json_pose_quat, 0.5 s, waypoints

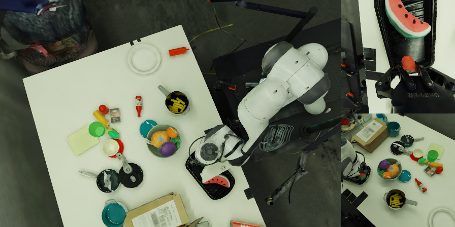R 449 194 36, -2 1 -100, 99 16 -2, 43. Camera 621 225 1452, -7 -20 -98, -95 33 0
{"arm": {"position": [0.449, 0.194, 0.036], "rotation": [0.011, -0.648, -0.762, 0.001], "gripper": 0.043}}

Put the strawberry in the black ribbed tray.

{"arm": {"position": [0.456, 0.197, 0.033], "rotation": [0.002, -0.652, -0.759, 0.000], "gripper": 0.003}}
